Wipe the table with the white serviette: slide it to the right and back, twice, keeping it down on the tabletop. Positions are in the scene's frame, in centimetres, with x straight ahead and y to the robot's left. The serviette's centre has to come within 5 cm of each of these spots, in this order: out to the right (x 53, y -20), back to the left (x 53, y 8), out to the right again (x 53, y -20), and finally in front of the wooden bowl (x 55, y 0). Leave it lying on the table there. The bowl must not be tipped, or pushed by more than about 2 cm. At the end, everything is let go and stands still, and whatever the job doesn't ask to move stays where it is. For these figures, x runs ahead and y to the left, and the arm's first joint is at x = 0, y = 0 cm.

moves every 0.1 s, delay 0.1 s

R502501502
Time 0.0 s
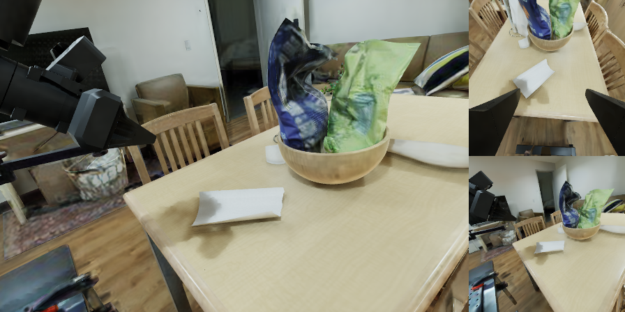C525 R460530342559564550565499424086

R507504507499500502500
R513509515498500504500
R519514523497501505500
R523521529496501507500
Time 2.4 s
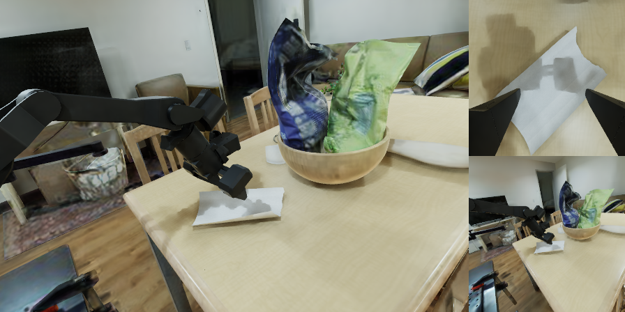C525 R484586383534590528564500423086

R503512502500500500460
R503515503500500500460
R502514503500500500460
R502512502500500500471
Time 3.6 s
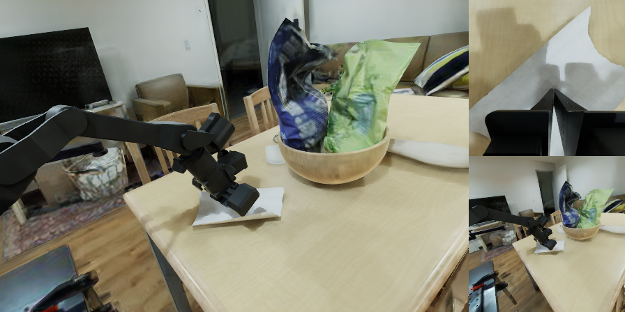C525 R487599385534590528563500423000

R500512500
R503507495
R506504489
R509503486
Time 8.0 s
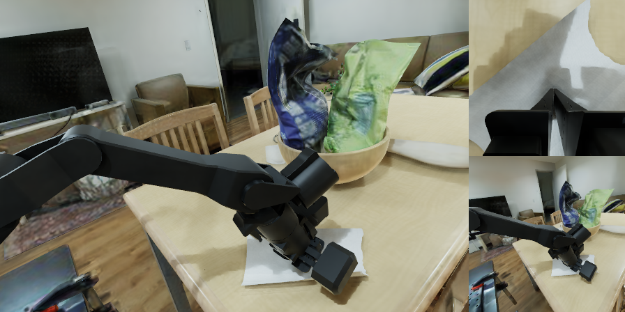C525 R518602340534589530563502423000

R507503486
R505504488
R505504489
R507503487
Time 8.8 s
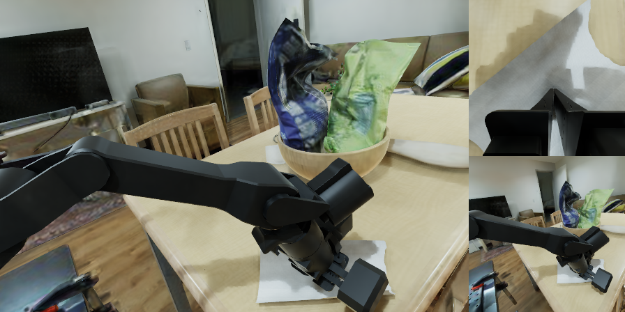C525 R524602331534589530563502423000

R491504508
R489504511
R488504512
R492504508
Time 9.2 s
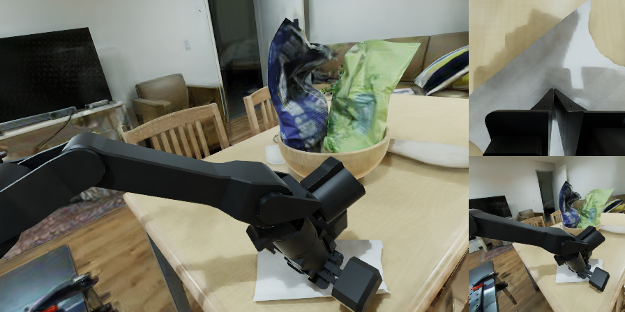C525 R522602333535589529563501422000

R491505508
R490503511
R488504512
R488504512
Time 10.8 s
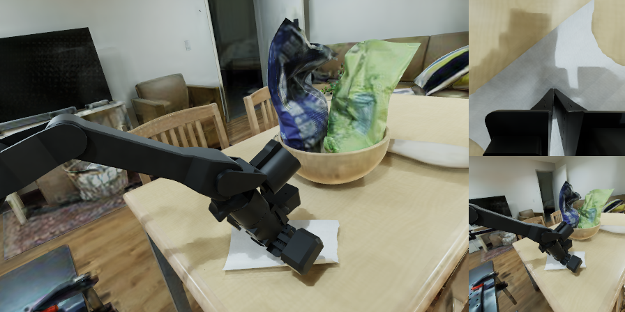C525 R508602350535589529563500422000

R490503510
R489503511
R488503512
R489503511
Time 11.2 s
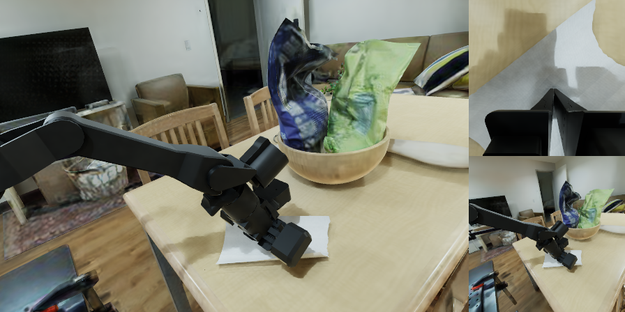C525 R505602354535589529563500422000

R489503511
R488504512
R489504512
R490503510
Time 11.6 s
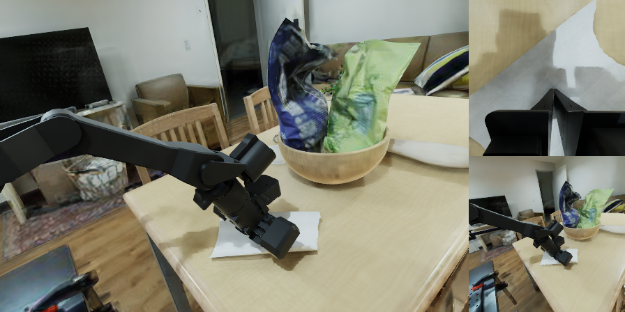C525 R501602359535589529563500422000

R490504509
R489504510
R489503511
R488503512
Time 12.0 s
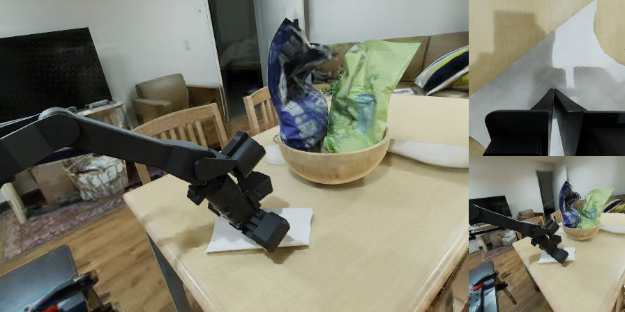C525 R497602363535589529563500422000

R488504511
R489503511
R489503511
R490503511
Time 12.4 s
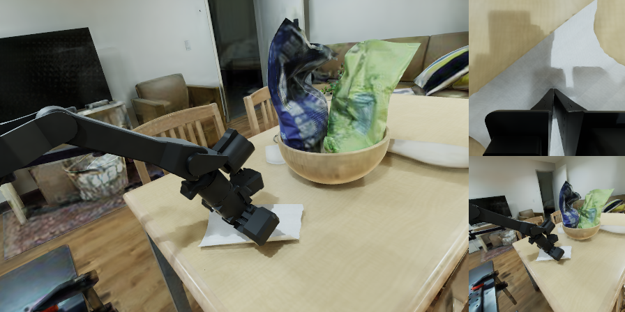C525 R494602368535589529563500422000

R490504510
R490503510
R489503512
R489503512
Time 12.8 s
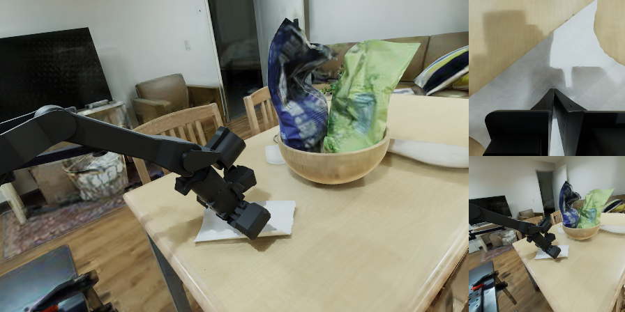C525 R490602372535589528563500422000

R489503512
R489503511
R489502512
R490503510
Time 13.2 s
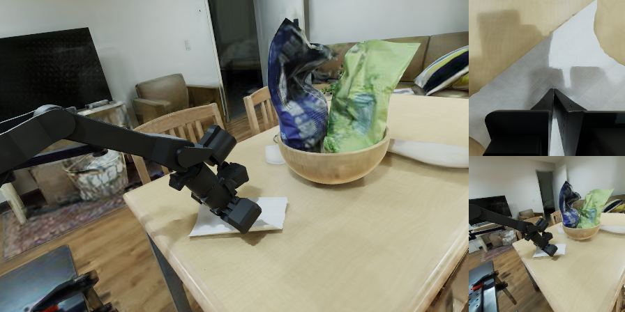C525 R486602376535589528563500422000

R491502510
R490504510
R489503512
R489503511
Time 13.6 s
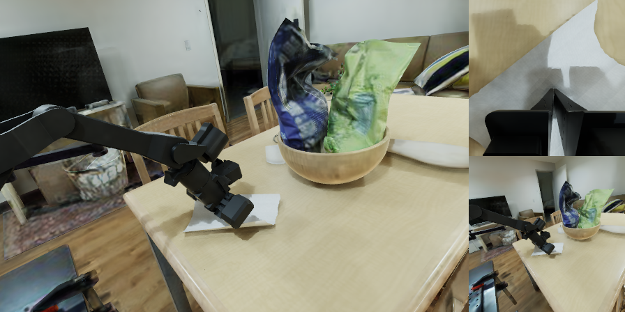C525 R483602381536589528563500422000

R492502507
R500503498
R507504491
R508503488
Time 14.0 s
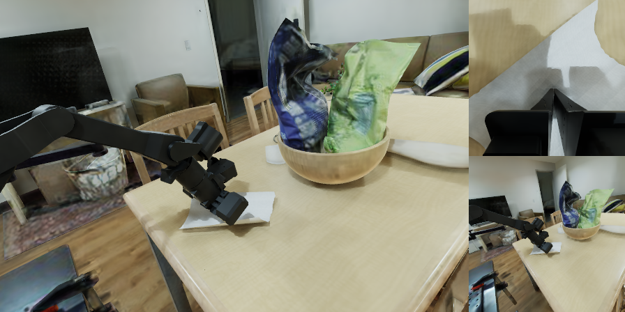C525 R481602383535589529563500423000

R510503486
R506504489
R506503489
R508503488
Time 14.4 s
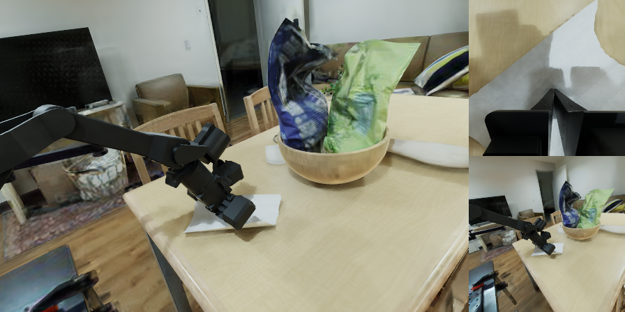C525 R484602379535589529563501423000

R509504487
R510503487
R509503487
R509502486
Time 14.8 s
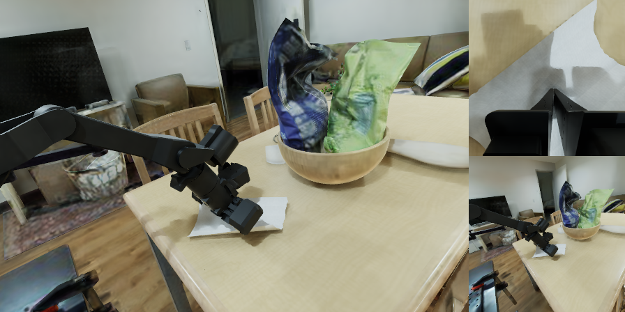C525 R488602375535589529563501423000

R509503486
R508503488
R508503489
R508504488
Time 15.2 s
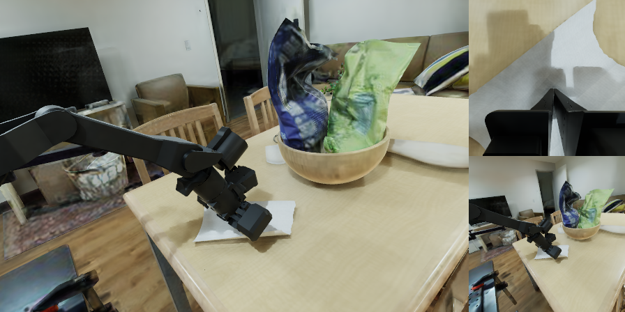C525 R491602370535589529563501423000

R508503487
R509503487
R509503487
R509503487
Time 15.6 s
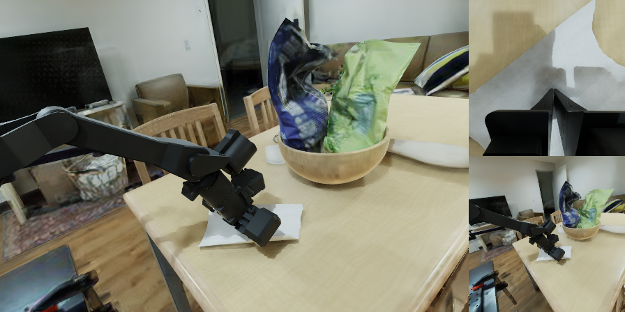C525 R495602366534589530563501423000

R509503487
R508502488
R508503488
R508503488
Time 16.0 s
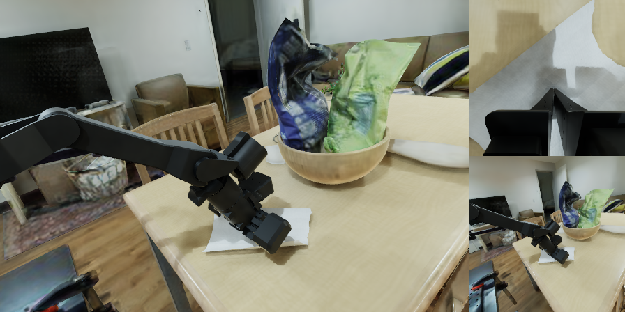C525 R498602362534589530563501423000

R509503488
R510503487
R509503487
R509503487
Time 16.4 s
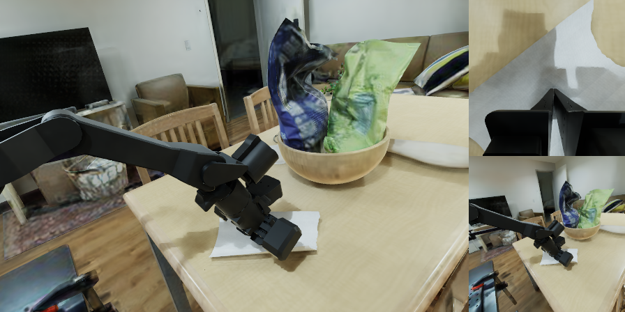C525 R502602357534589530563501423000

R508503488
R508503488
R508503488
R508503488
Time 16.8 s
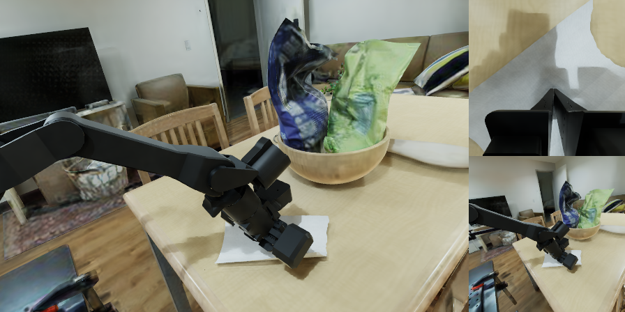C525 R506602353534589530563502423000

R509503487
R509503487
R508503487
R509503487
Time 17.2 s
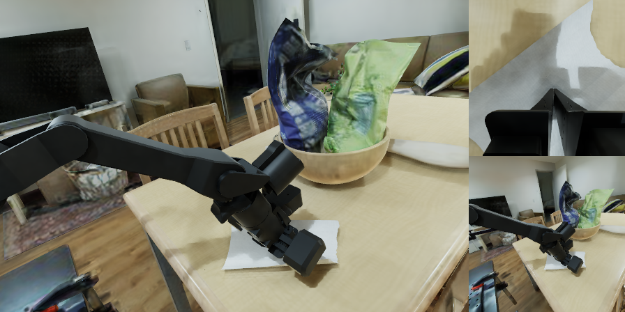C525 R509602348534589530563502423000

R509502487
R508503489
R508503489
R509503489
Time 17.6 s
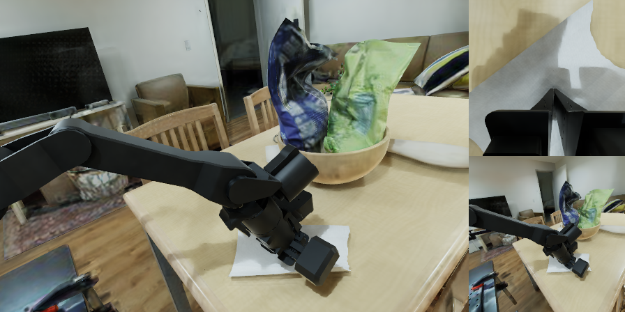C525 R513602344534589530563502423000

R509503486
R509503487
R509502487
R509503487
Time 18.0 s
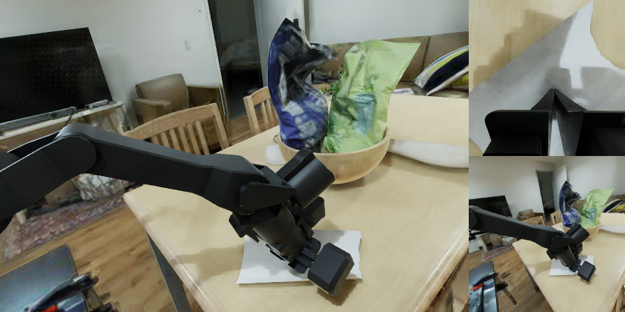C525 R517602340534589530563502423000

R509503487
R507504489
R508503489
R508504488
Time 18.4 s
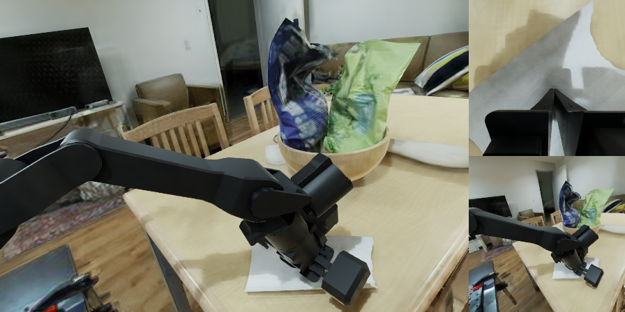C525 R520602335534589530563502423000

R509503487
R509503487
R505503491
R499503500
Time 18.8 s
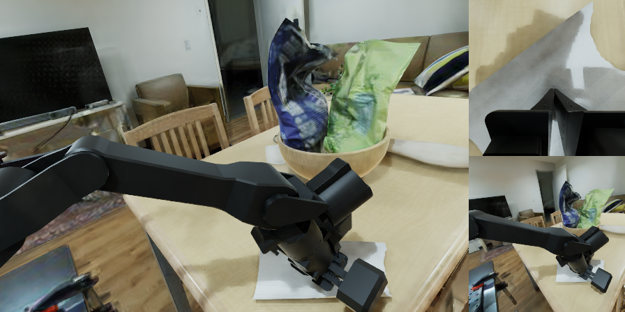C525 R524602331534589530563502423000

R493503508
R491503512
R490504512
R491504511
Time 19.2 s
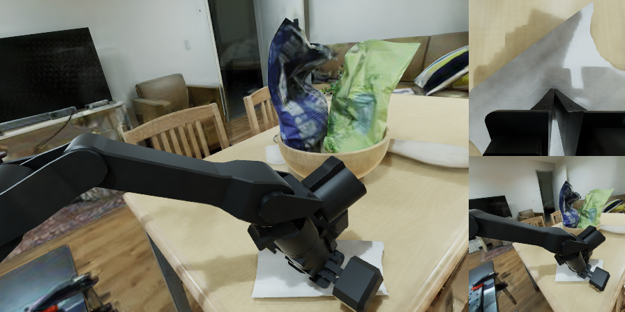C525 R523602333535589529563501422000

R490504512
R490503513
R489504513
R490504513
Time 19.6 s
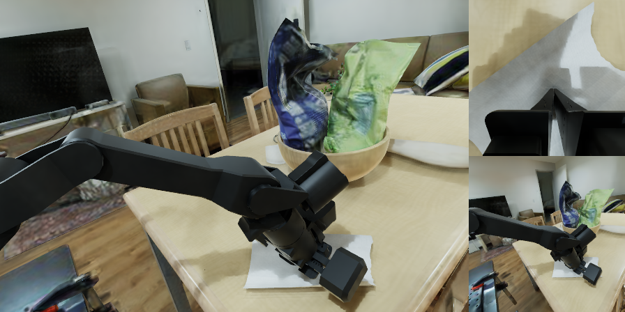C525 R519602338535589529563501422000

R490504513
R492503511
R491504511
R491503511
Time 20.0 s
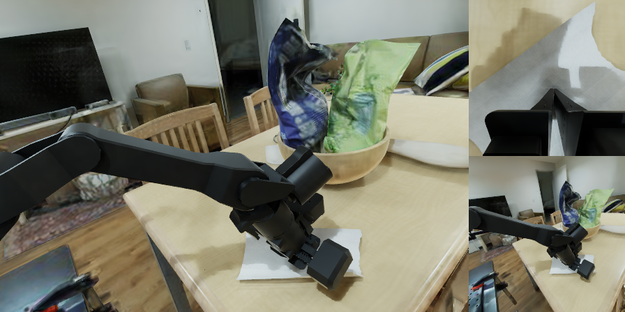C525 R516602342535589529563501422000

R490503512
R490504512
R490503512
R489503513
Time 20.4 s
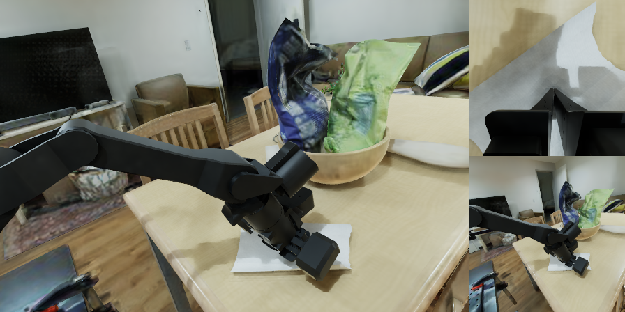C525 R513602347535589529563501422000

R491504511
R492503511
R491503511
R489504513
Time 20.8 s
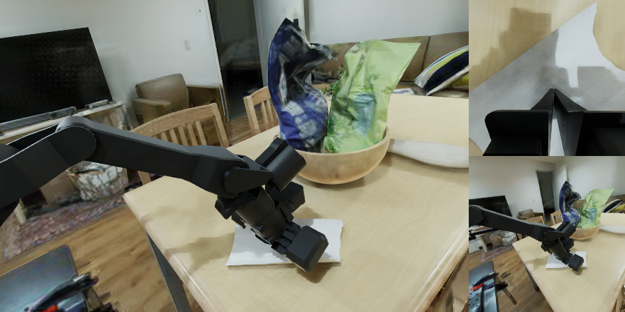C525 R510602351535589529563500422000

R489504513
R490503512
R490503513
R491503511
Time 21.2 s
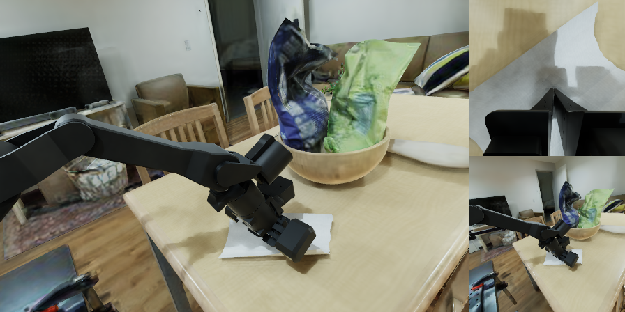C525 R507602356535589529563500422000

R491504510
R491504510
R490503511
R491504511
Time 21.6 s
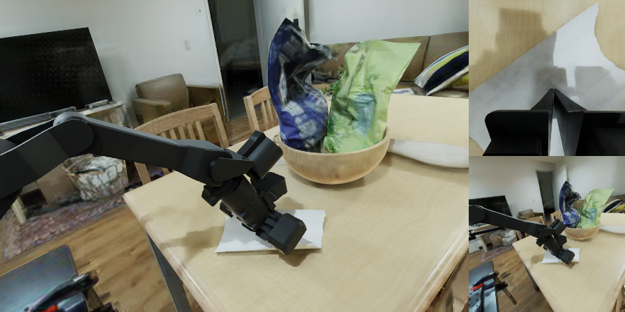C525 R504602361535589529563500422000

R492504509
R493503508
R493504507
R493503507
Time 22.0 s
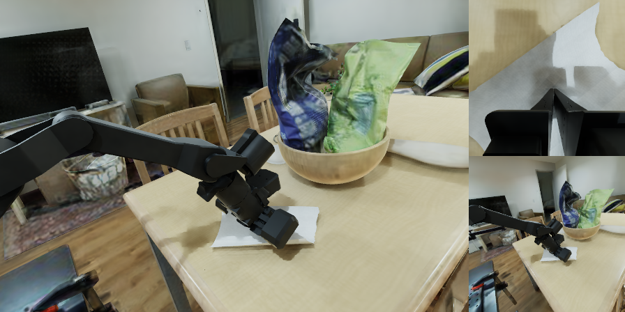C525 R502602364535589529563500422000

R494504507
R495504506
R495503505
R495503505
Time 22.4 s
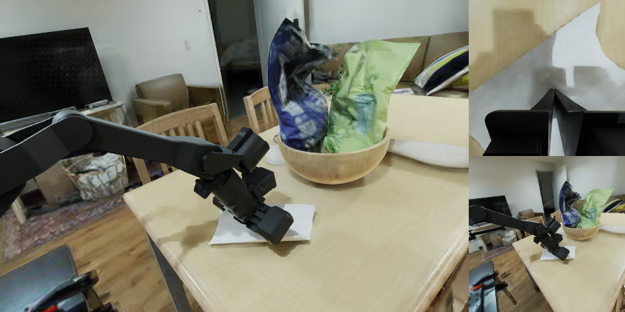C525 R500602367535589529563500422000

R496503504
R496503504
R496504504
R496503504
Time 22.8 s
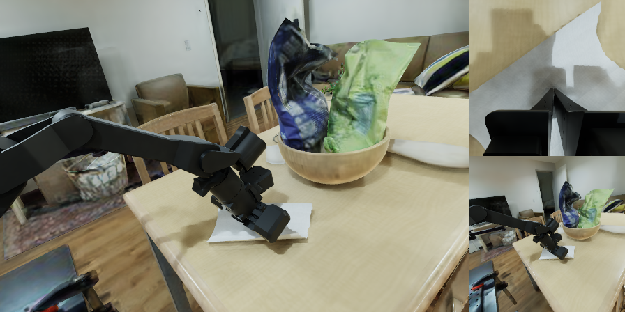C525 R499602368535589529563500422000

R496503504
R496503504
R496503505
R495504504
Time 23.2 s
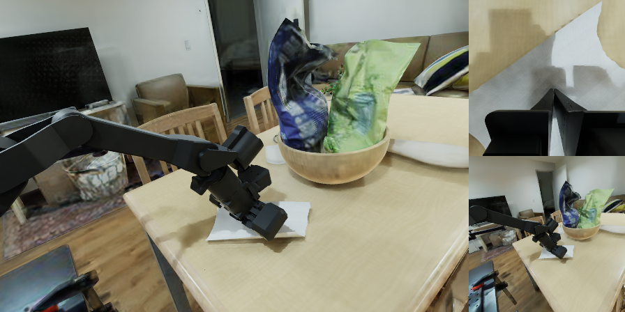C525 R498602370535589528563500422000

R496503505
R496504503
R498503501
R497503501
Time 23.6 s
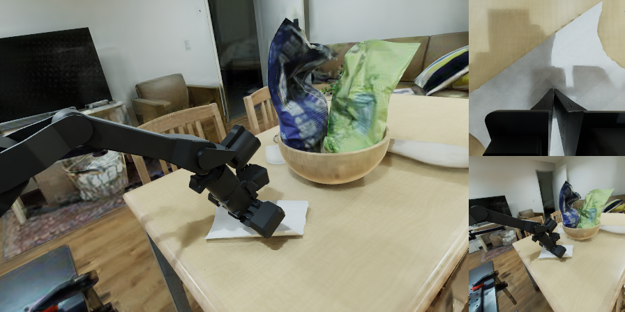C525 R497602371535589529563500422000

R498503500
R498504500
R499503500
R498502500
hold
R499502500
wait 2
R499502500
hold
R499495500
R500489500
R499485501
R501482501
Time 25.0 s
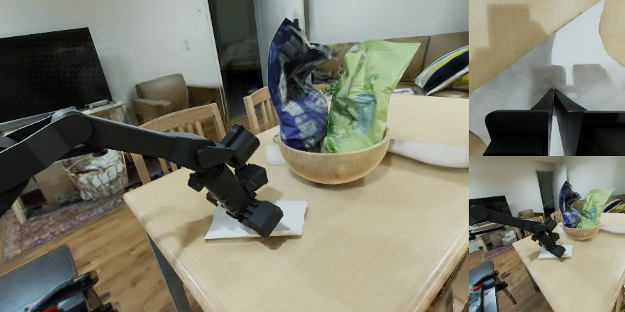C525 R496601371533590527563500423000

R503479501
R502480500501500499540
R501480500501500499540
R502480499501500499540
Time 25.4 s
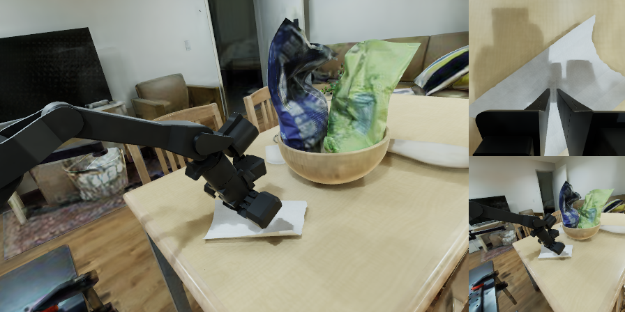C525 R496596371533590528564500423019

R501480500501500499540
R501481499500500499539
R502481499500500499527
R501481499501500498505
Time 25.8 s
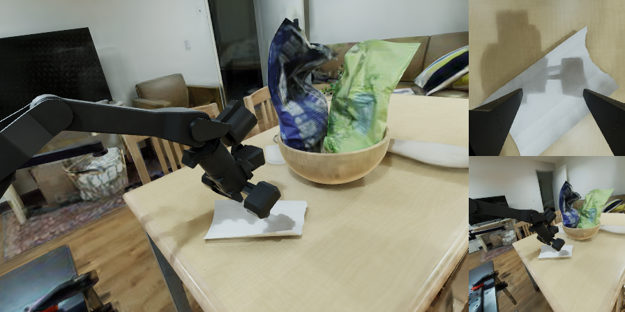C525 R496590371533590528563501423084

R499482498
R499481498
R499482498
R499480498
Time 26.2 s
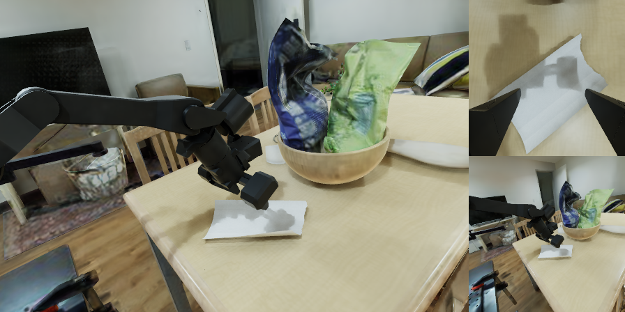C525 R495584370533590528564501423085

R499479498
R500486499
R501493500
R501496500
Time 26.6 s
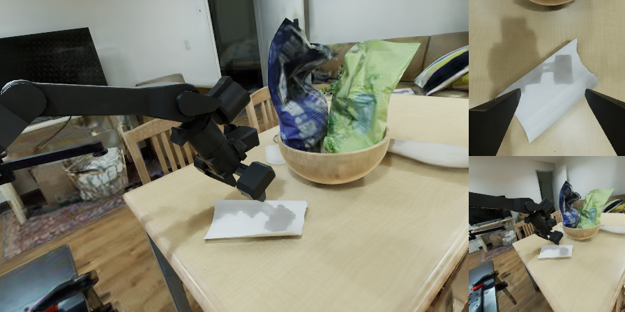C525 R494579370533590528564501423085

R502496500
R502496499
R502495500
R501497500
R501498500
hold
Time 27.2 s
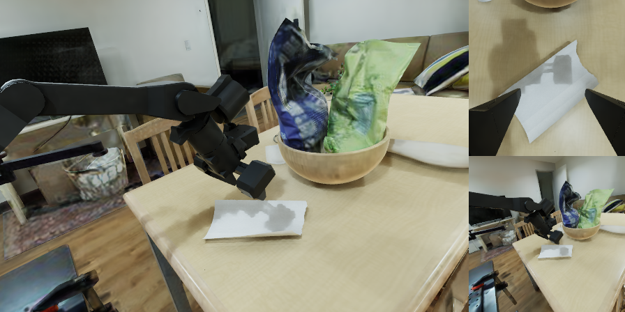C525 R494578370534590529564501423085

hold
hold
hold
hold
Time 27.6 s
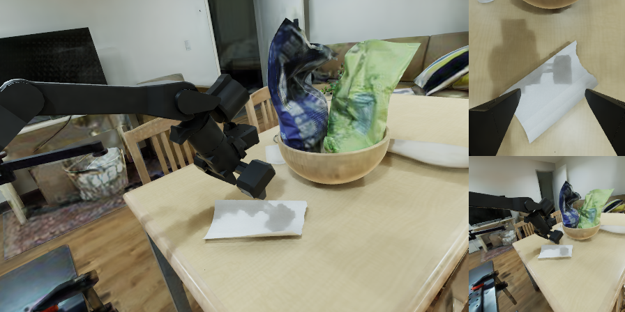C525 R494578370534589529564501423085

hold
hold
hold
hold
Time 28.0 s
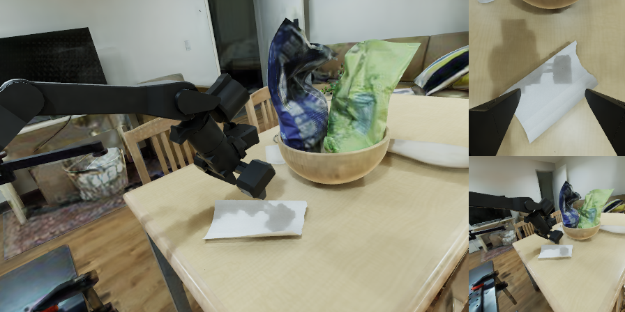C525 R494578370534589529564501423085

hold
hold
hold
hold
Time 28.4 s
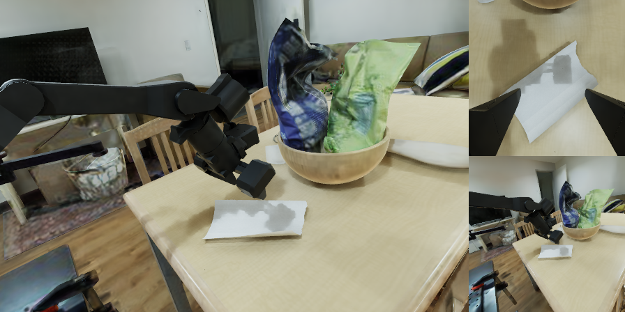C525 R494578370534589529564501423085

done
